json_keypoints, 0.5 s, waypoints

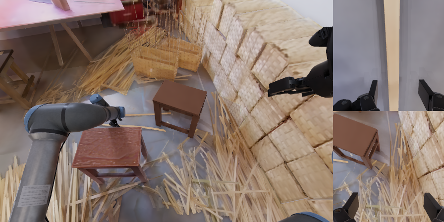R 378 -337 787, 48 -2 -88, -1 -100 2, 88. L 734 381 39, -4 -29 -96, 99 -10 -1, 56. Camera 77 -2 1118, 59 0 -81, 0 -100 0
{"right": {"points": [320.0, -334.8, 891.8, 378.2, -283.4, 785.7, 377.2, -390.9, 787.5]}, "left": {"points": [738.8, 416.5, 153.7, 771.8, 377.4, 38.6, 696.0, 385.2, 39.5]}}

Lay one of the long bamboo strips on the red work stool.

{"left": {"points": [734.1, 428.5, 147.5, 769.1, 394.3, 31.5, 692.8, 400.1, 32.0]}}
